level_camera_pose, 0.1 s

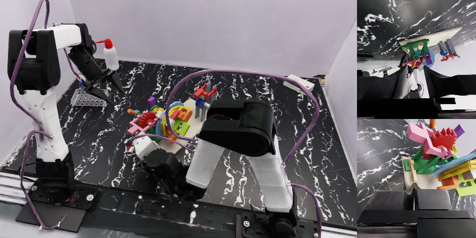R -77 682 550, -43 25 86, 72 -47 50, 0. L -212 571 709, 52 84 -15, 63 -26 73, 49. Camera 716, 0 69 72, 100 0 0
R481671387457525586572453550000 L447643427552584485563474573049

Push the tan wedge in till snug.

R478669389454524586572453552000
